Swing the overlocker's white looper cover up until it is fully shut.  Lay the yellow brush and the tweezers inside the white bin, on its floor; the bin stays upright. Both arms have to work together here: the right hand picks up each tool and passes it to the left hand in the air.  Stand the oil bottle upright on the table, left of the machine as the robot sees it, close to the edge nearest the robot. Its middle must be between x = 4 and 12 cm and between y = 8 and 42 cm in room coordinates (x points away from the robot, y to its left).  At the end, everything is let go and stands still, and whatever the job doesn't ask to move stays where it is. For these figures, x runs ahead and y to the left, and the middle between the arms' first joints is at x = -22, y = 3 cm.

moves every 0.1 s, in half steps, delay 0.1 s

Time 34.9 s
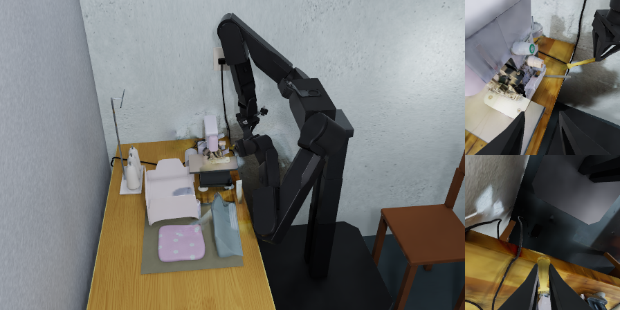C534 R513767688502600492557492418011e495645685 L502747634458555572586501550038e525756532

R500454442490464503490 L496460435492522503500
R490456443493464507490e554450507 L490464437492520503500
R490472463497476506490e535470530 L480478456494506503500
R489472451489478507490 L480482460494506501500
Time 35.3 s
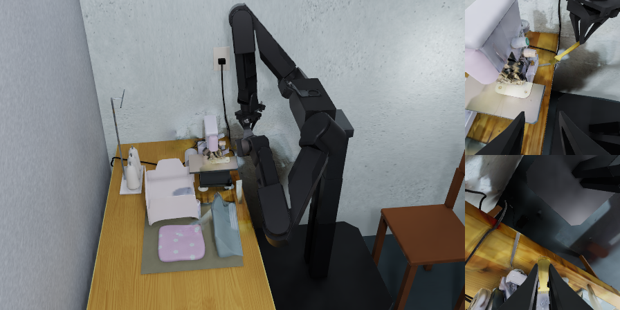C534 R513759677503599487574489434011e506634687 L504740622471560575594504533038e532739514

R490468445489470507490 L500480462492522499500
R484472456493476509490e528480525 L484482460494508503500
R480476458495478510490e519488526 L480488462494506499500
R484472436487472507490 L499488468492520497500
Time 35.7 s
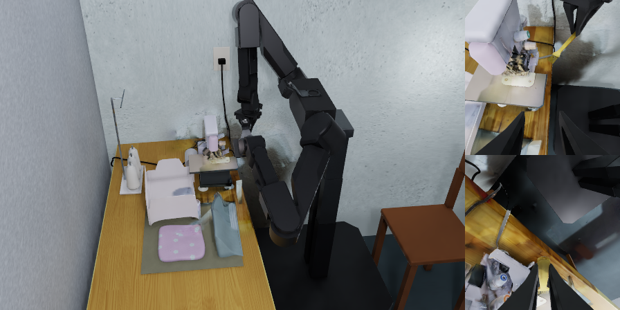C534 R513753669503599484585489448011e511630689 L506737616482563575598504521038e537731508

R481480452491478509490 L486488475494510501500
R475482451493480513490e505496511 L484496480494508499500
R482482438493472513490e499502510 L501506490492520497500
R486484442489478509490 L495502493494514499500
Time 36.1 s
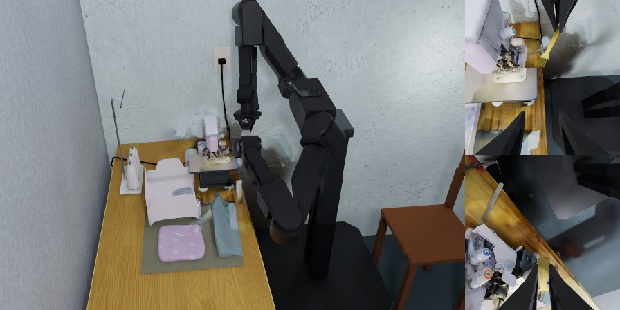C534 R512749659501598479593491463011e513628691 L507736612493566574600503507038e537728507

R484492444489482509490 L495514508494514495500
R484496436489476511490 L506524519493520493500
R488498440493478509490e472520497 L504520522495518493500
R487500448495482510490e467524507 L501522528498508498500
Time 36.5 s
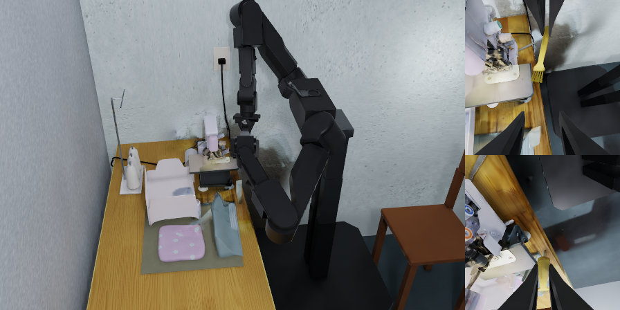C534 R510747647499596473598495478011e512629690 L507738612502570571600501495038e534728509

R493498445487482507490 L499528532e474506517
R489498453489486507490 L505530535e474510519
R488500461493488507490e476520504 L505528527
R491502471497490506490e471526511 L504518522
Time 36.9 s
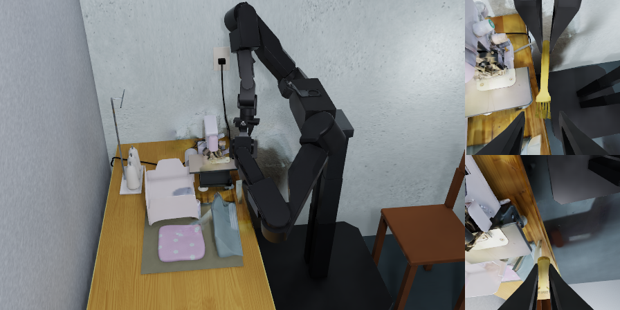C534 R509747639497595468599500489011e508632690 L507743617504570571600500494038e529729512

R498500480494496499490 L506518521
R489496491 L506520519
R488498495 L508520521
R490500495e481522530 L508518519
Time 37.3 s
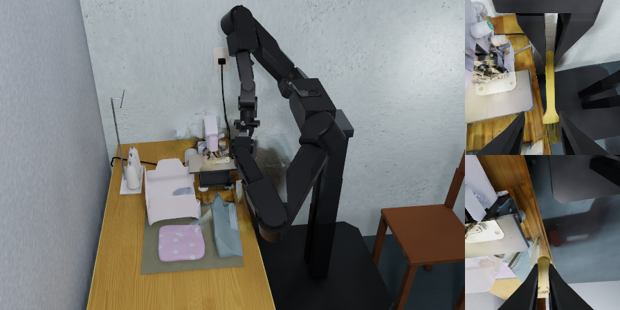C534 R510747636498594467600500493011e505635691 L506744620503571571600501494038e527731514

R490500497e476526536 L508518519
R499498494 L508518517
R494498497 L509516515
R494500499 L509512511
